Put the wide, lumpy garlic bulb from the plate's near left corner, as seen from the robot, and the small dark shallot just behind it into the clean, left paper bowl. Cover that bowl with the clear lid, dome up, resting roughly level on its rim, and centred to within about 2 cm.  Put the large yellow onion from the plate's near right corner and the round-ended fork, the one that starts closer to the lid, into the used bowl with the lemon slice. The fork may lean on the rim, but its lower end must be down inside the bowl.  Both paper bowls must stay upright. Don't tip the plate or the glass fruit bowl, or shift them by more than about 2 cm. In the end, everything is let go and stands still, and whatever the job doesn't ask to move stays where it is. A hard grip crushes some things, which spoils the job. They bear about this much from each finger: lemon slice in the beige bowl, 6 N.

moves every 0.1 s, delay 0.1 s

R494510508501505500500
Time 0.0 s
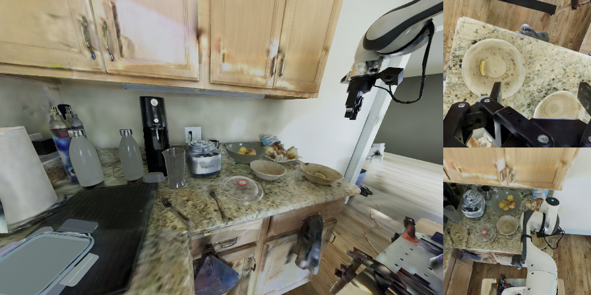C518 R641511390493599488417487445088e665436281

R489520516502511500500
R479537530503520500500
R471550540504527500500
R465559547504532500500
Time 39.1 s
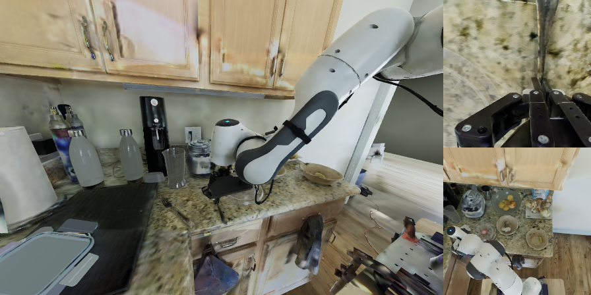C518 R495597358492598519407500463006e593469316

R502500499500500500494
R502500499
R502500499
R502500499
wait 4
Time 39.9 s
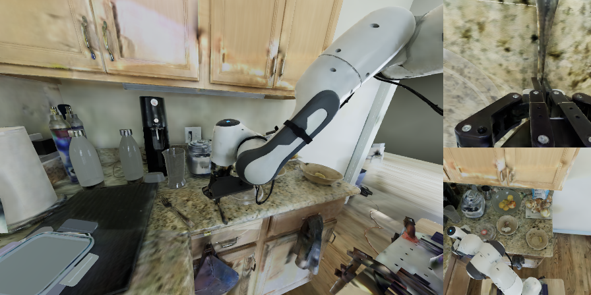C518 R495597358492598519407500463006e594468316

hold
R499484501
R499468501
R504446503
R510427505
R532431511498497498494
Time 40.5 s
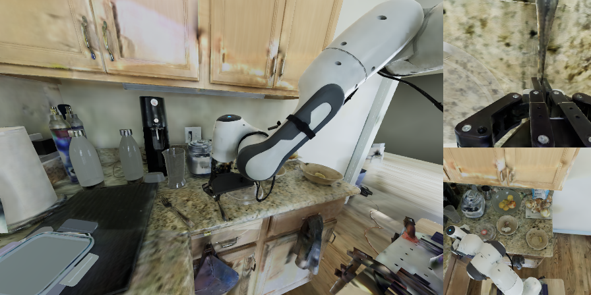C518 R495592358492598520407499463006e596465315

R552441517496494496494
R574462522494492495494
R587478526494491495494
R593487526493490495494
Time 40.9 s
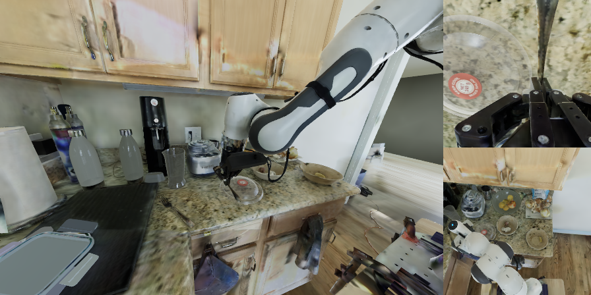C518 R509577364494598517409502459006e608454315

R592488525493490496494
R588487524494490498494
R585486525494489499494
R583485525495489500494
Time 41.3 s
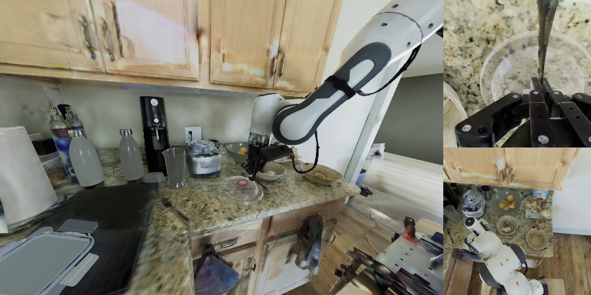C518 R538577373500599510414505450006e621446315

R583485527495489500494
R582485529495490500494
R582485530495490500494
R582485531495490499494
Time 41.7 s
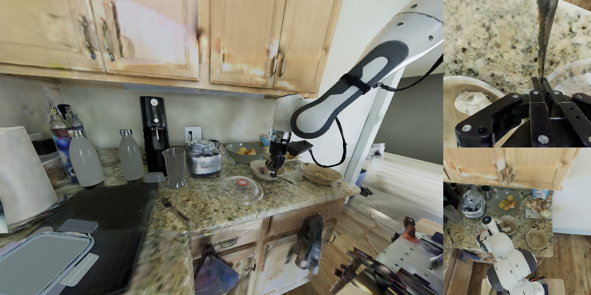C518 R565577380503600505420505441006e633441314

R582485531495490499494
R581485531495490498494
R581484531494490498494
R581484531494490498494
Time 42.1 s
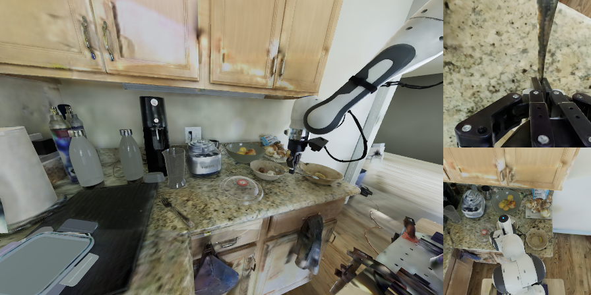C518 R592576389506600500426505433006e641438312

R581484533495490498494
R582485535495490498494
R583485536495489497494
R582486536495489497494
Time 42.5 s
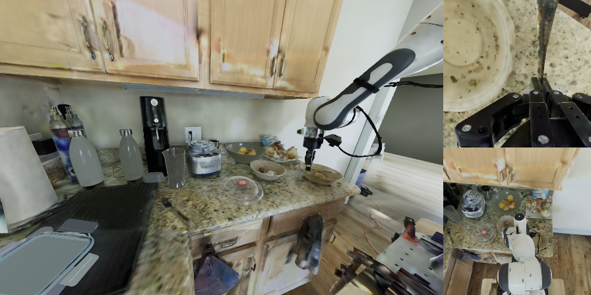C518 R618575396509599495433502426006e647437312

R580485538496489496494
R571486538496490496494
R563489538496491496494
R550497535497493497494
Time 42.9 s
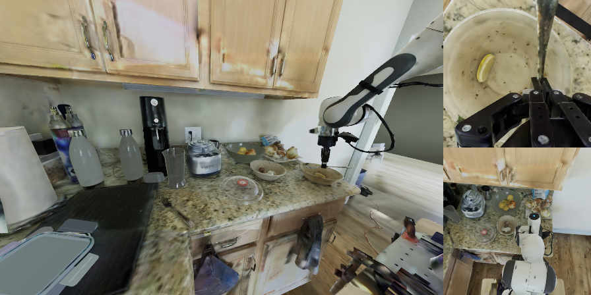C518 R642574402512599491440501420006e650437314

R541504532497494497494
R528517527498496497494
R518527524499497498494
R509529523
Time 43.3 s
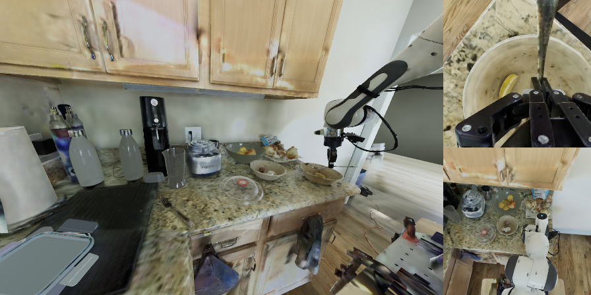C518 R654577405515598489444499417006e650439319

R505527523
R502521522
R501515522
R500512523
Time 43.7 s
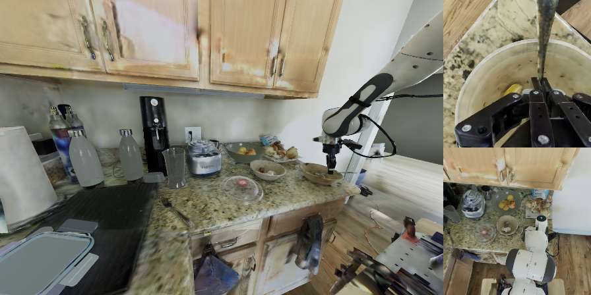C518 R656586405517598487446499416006e648442325

R499511523
R499507523
R499503522
R498499522
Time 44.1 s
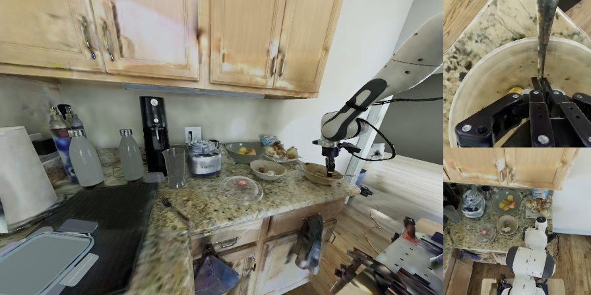C518 R656590405517598487446499416006e647443328

R498497522
R498496522503500501516
R498497521503500501516
R499497518502500501515
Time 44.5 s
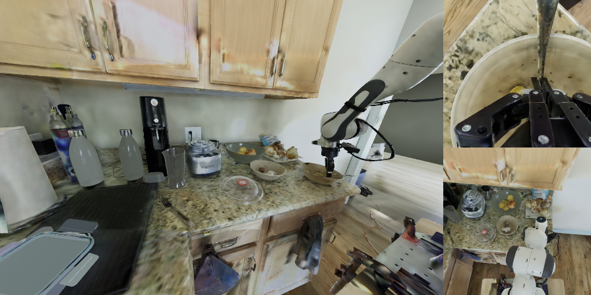C518 R656590407517598488446499416011e646444329

R500499512501500501506
R500501506
R500501502
hold
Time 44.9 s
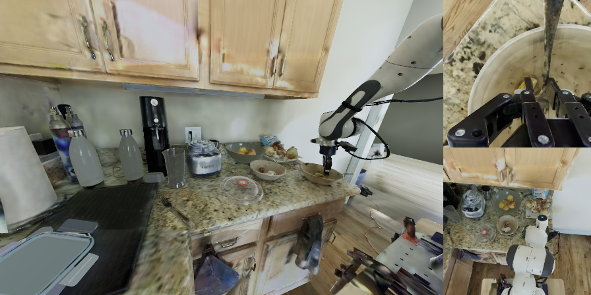C518 R656589411516598490446500416022e646445331

R499500498
R499499498
R500499498
R500499498
R500499498
R500499498
R500499498
R500499498
R500499498
R500499498
R500499498
R500499498
R500499498
R500499498
R500498498
R499498499
R499498499
hold
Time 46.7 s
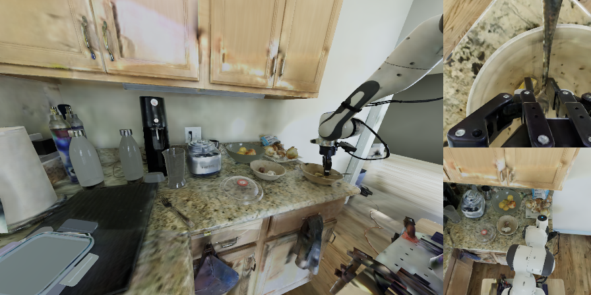C518 R656590411516598490446500416022e646445331

hold
hold
hold
hold
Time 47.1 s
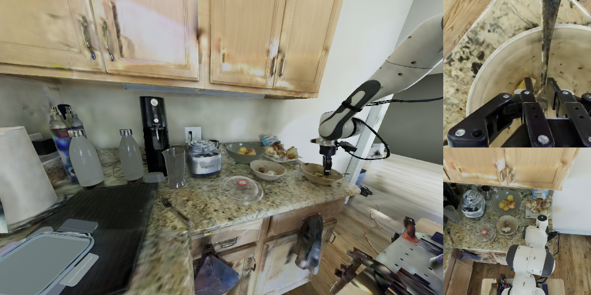C518 R656589411516598490446500416022e646444330

hold
R501485500
R501470500
R494451499500500499478
R489438499500500499478
R469445497501494500481
R449459495502489500491
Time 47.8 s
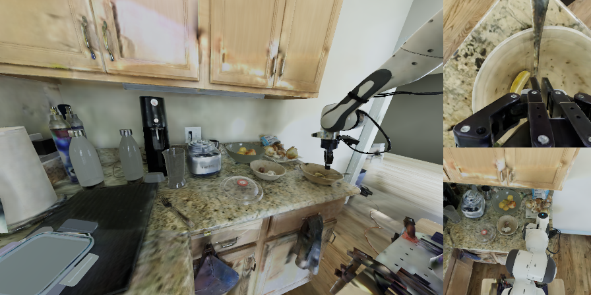C518 R654580410515598489446499416009e648441324

R430479491503485501500
R419494488503483500500
R415503486503483500500
R414505487503483501500
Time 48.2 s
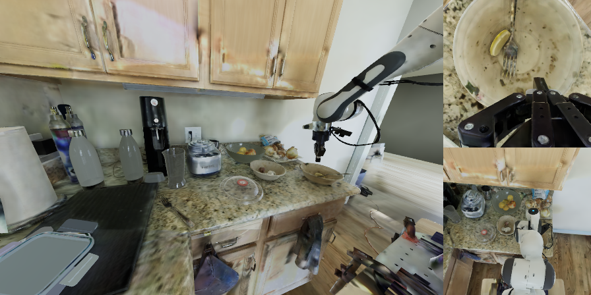C518 R633569408513599494459500409000e648438315

R413505491504483502500
R413506493505483503500
R411506496505484503500
R409508498504484504500
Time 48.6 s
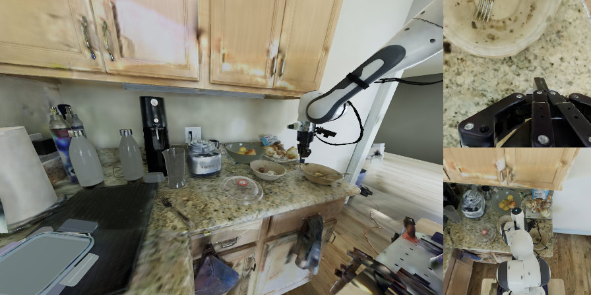C518 R607569403511599500478502403000e643438314

R407509500503484504500
R405511501503484504500
R404512501503484503500
R403513501503483503500
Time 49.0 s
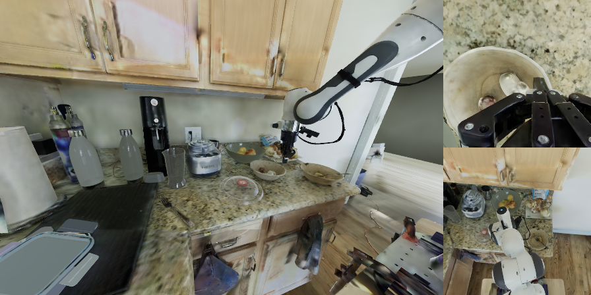C518 R581568400507600505495506400000e637440316

R402514501503483504500
R401514501504482504500
R405514502504482503500
R408514503504482502500
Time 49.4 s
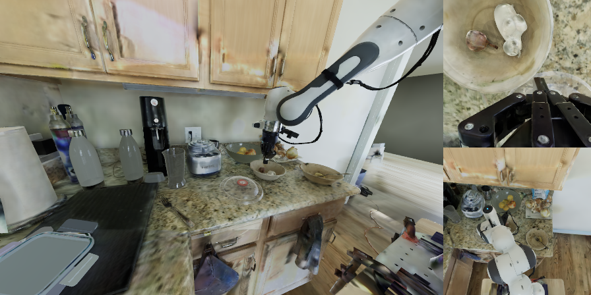C518 R554569396501600509511509401000e628444320

R418514505504484502500
R427514506503486501500
R442514507503489501500
R452514508502490500500
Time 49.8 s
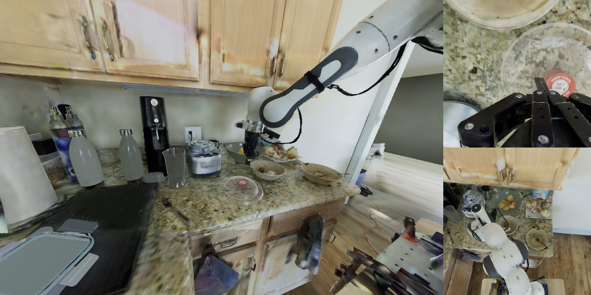C518 R531569395496599511525512404000e619450324

R469513508502493499500
R480512508501496498500
R489512507501497497500
R493511506501498497500
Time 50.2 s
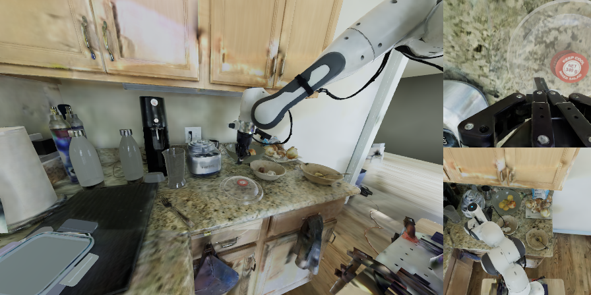C518 R523570395493599512530514406000e615454326

R494510505501498497500
R495510504501498497500
R495509503
R497507503
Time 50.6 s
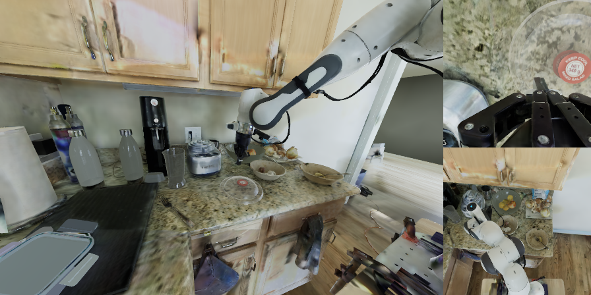C518 R522571396495599513532514406000e614455327

R499504503
R500501502
R501498501
R502497500
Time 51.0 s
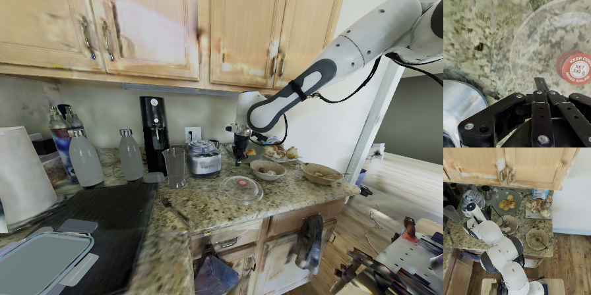C518 R521573397496599513533513406000e612457328

R502498499
R502499499
R502499498
R502499498
R502499498
R502499498
R502499498
R502499498
R502499498
R502499498
R502499498
R501499499
hold
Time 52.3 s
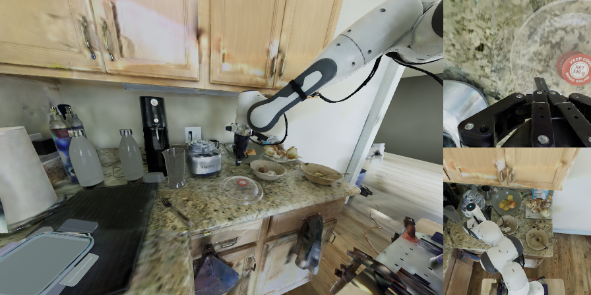C518 R521573397496599513533514406000e612456327

hold
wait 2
R496508511505501503500
R492516521510501504500
R488525531516501506500
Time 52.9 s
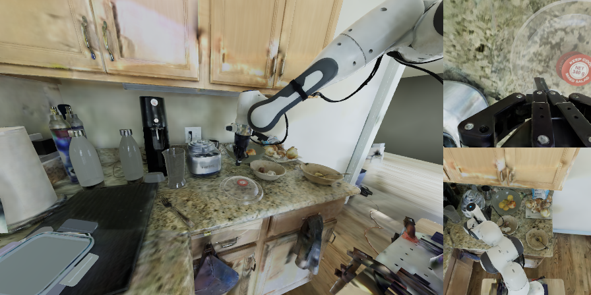C518 R522573398496599515532516407000e612456327

R485533536518500508500
R485533530515500507500
R486537524511499505500
R487539519507499504500
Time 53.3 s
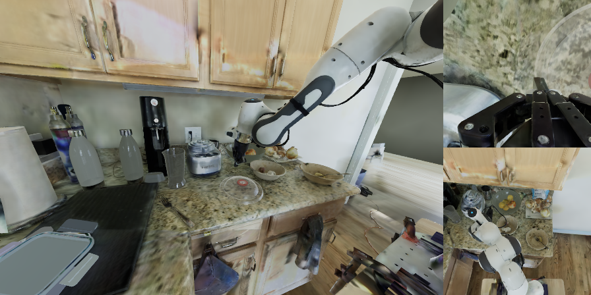C518 R520578405491595529530530410000e609459328

R488541514505499503500
R488544510503499503500
R492535500502499502500
R494525490
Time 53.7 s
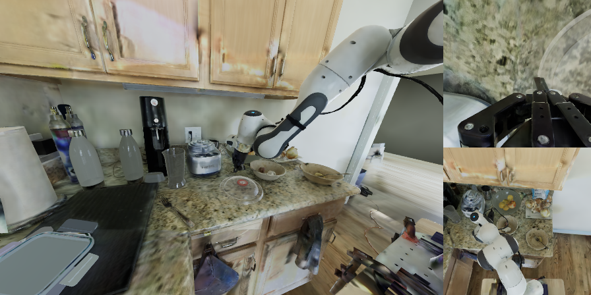C518 R520589408490594534530535411000e605464329

R498514481
R502507473
R507503468
R511500464
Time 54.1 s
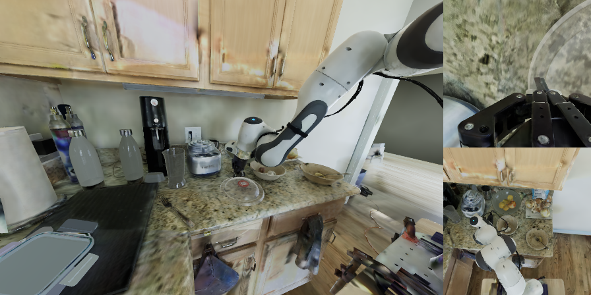C518 R520595402490593535530536412000e602465327

R513497463
R515497462
R515497462
R515498462
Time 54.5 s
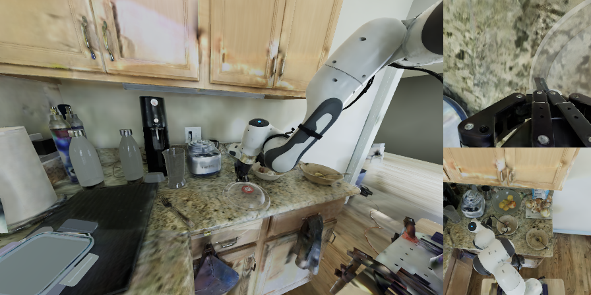C518 R522595393490593535530536412000e603461323

R515498463
R515498463
R512493470501500502500
R509487477502500503500
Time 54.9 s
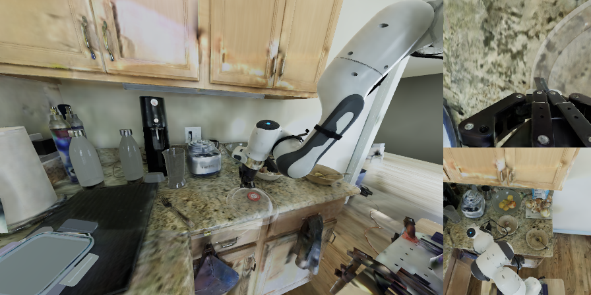C518 R527595381490593535530537412000e605457316

R504470486505499504500
R501454493508499505500
R502451487512500506540
R505455477515502506540
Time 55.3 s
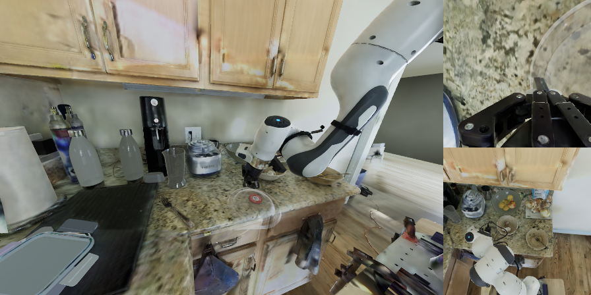C518 R528587377488590541529543414002e608452310

R510470463516504505540
R512484454516505504534
R512492451516506504525
R508495466512504503516
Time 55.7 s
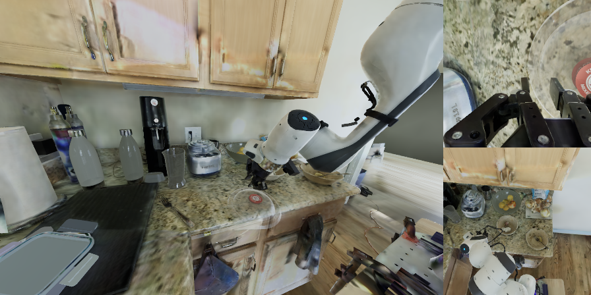C518 R531579366485582555524557421035e614446300

R507494469512504503507
R508493471514504504500
R509492465516505504500
R506493471512504504500
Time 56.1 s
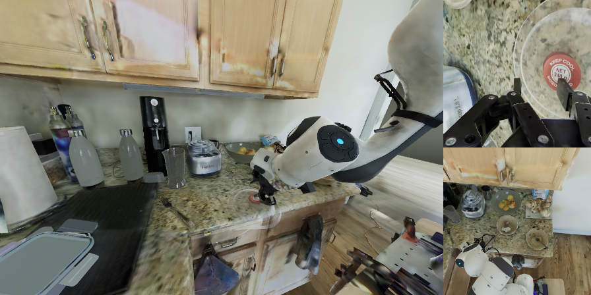C518 R534579355486574566518567428047e616444294

R505493466513503504500
R505493466514504504500
R507493461516504504500
R504494468512503503500
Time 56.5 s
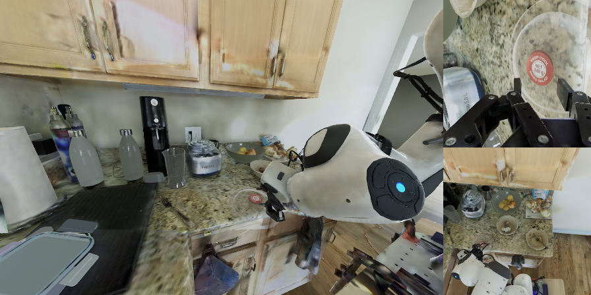C518 R536578344487564576512577437047e617444288

R504500466514503503500
R505506466516505503500
R505510468516505503500
R503519465520504503500
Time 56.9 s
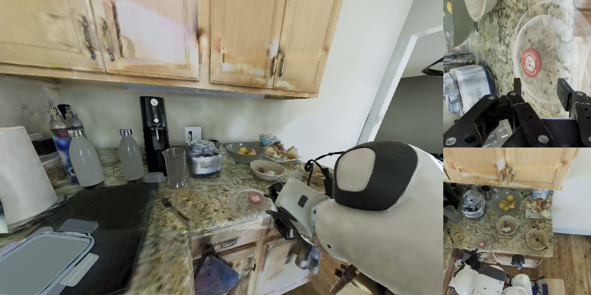C518 R539577334487552584507585448047e616445282

R499526465524502503500
R496533466527502503500
R495539468527501503500
R493536476521501502500
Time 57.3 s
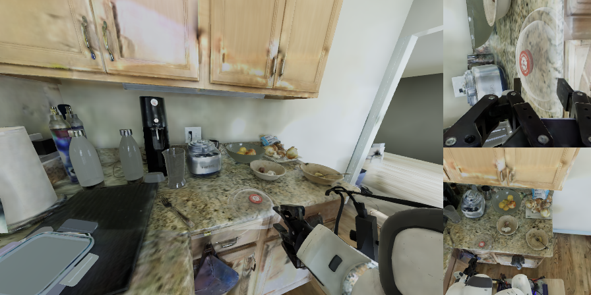C518 R542581324487533593504594467047e609453269

R492536487519501502500
R491533495517502502500
R492529499514503502500
R492526501512503501500
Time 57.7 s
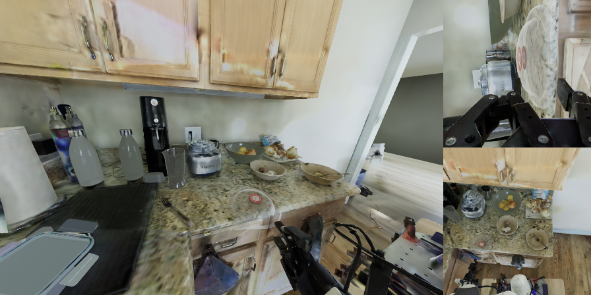C518 R541588320485514598501599486047e600468256

R494523502509502500500
R495520502507502500500
R497519502506502500500
R497517502505502500500
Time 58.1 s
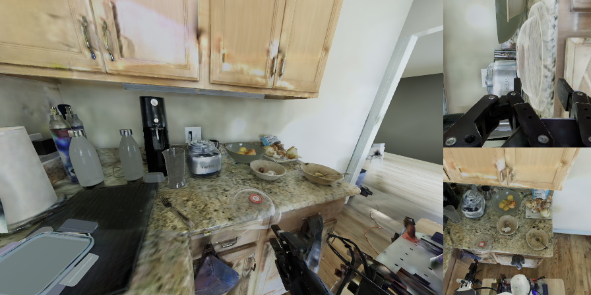C518 R540592322485506599500600494047e596477252

R497517503505502500500
R498517503504503500500
R498515502503503500500
R499513501502503500500
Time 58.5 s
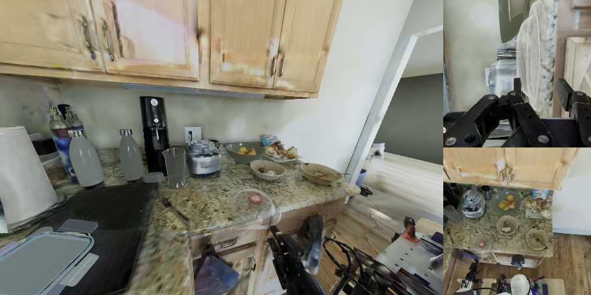C518 R540594323485501599500600499047e594481251

R499511501501503500500
R500510500
R500510500
R500510500
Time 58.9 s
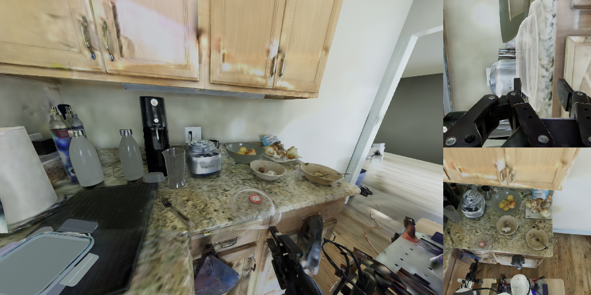C518 R539595323485500599499600500047e594483250

R500509501
R500508501
R499509500
R499509500
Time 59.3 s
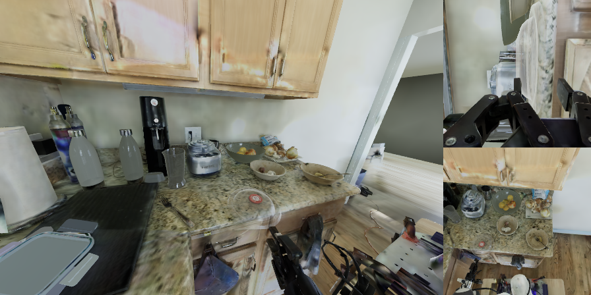C518 R540595323487499599500600501047e593484250

R499509500
R500509500
R500509500
R498510506
R496511513
R495512519
R494512523
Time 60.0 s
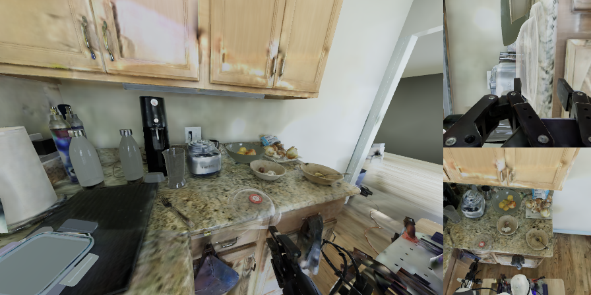C518 R539595324488499599500600501047e593484251

R493512524
R492513524498498500500
R493513524497497500500
R493514523497497500500
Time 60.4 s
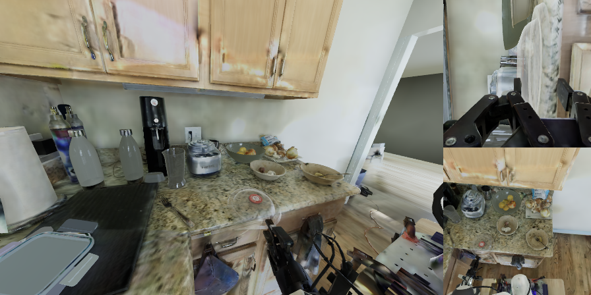C518 R539595331490498600501600502047e591485253

R494513517497497500500
R496511511498497500500
R495508504498496500500
R494506500497496500500
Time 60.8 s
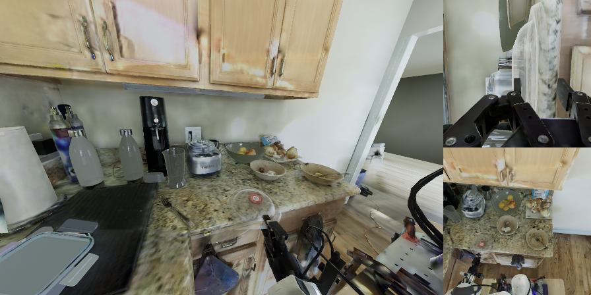C518 R539597336491498600500600502047e589487255

R494505499497496499500
R494504499497497499500
R496503500498498499500
R498501501
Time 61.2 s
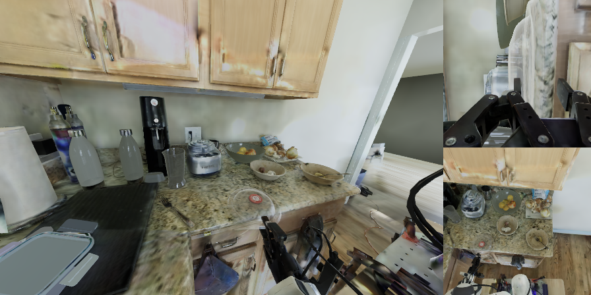C518 R538598335489499599500600501047e589487255

hold
hold
hold
R502499500
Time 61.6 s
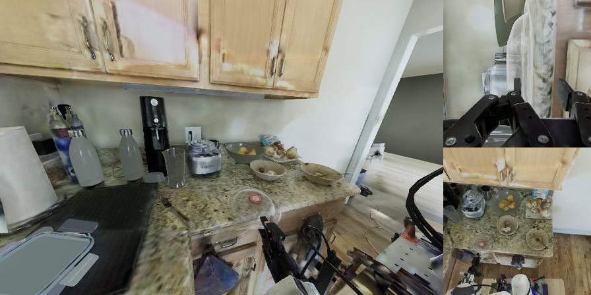C518 R537598336488500599500600500047e589487255

R502499500
R502499500
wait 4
R500497499
R500496499
R500496500500500500460
R500497500500500500460
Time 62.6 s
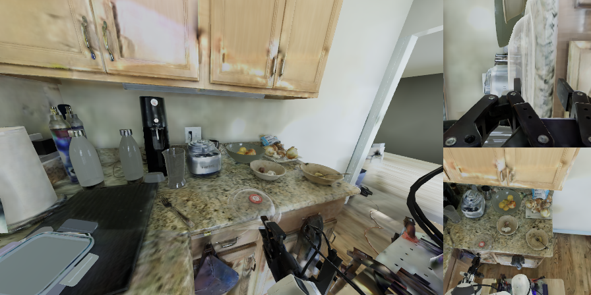C518 R537598336488500599500600500047e589486255

R500498500500500500460
R500499500500500500467
R500500500500500500476
R501503500500500499484
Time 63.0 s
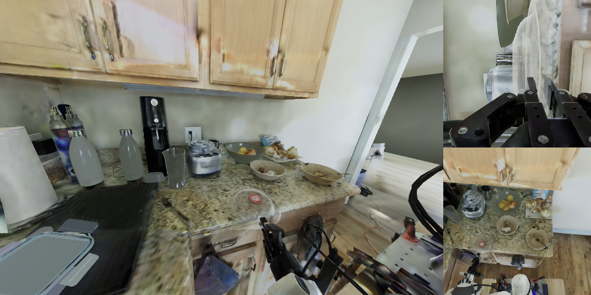C518 R537596336488500599500600500015e589485255

R501505500500499499486
R501505500500500499486
R501505499499500499487
R500505499
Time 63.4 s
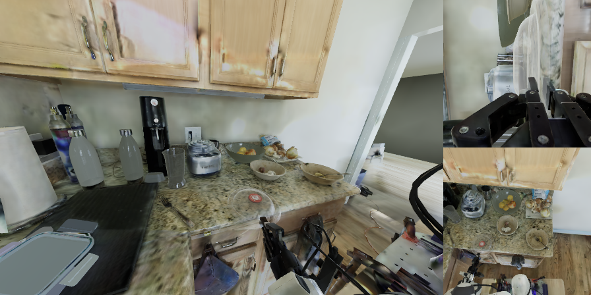C518 R537596336488500599500600500013e590485255

R500505499
R500505499
R500505499
R500505499
R500505499
R500505499
R500504499
R500503499
R500502499
R500502499
R500502499
R500490498505500501490
R500478497509500501490
R501464496515500502490
